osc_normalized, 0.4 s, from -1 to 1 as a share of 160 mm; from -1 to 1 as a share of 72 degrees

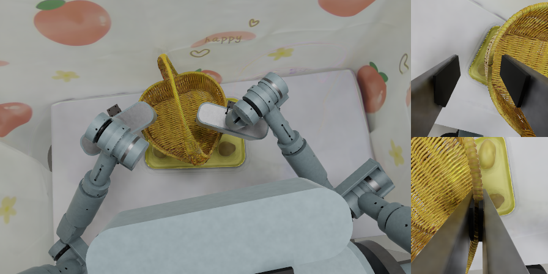R 363 -80 153, 17 6 -98, -43 -89 -13, 3. L 390 145 206, 24 -2 -97, 34 -94 10, 53. Camera 146 7 1058, 22 -4 -98, -19 -98 0

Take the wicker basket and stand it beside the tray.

[-0.003, 0.001, -0.003, 0.001, 0.000, 0.000, 1.00, -0.003, -0.080, -0.097, -0.018, -0.012, 0.002, -0.07]
